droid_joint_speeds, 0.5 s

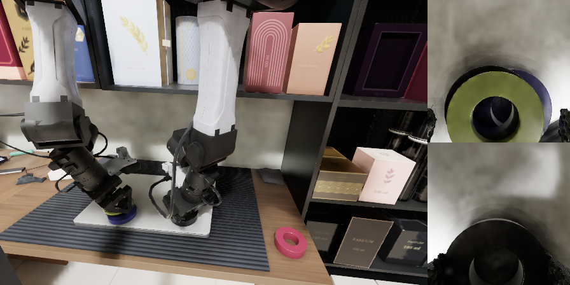R joints 50 195 109 19 -1 1, 294 109 39, 26 30 -92, 75 -66 0, 71. L joints 22 187 71 40 18 50, 284 288 62, 33 -20 -92, -50 -87 1, 93. Camera -81 11 398, 92 7 -38, 9 -100 4

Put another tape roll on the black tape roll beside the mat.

[-0.06, -0.27, -0.54, 0.26, 0.01, 0.05, 0.42, 0.00, 0.00, 0.00, 0.00, 0.00, 0.00, 0.00]
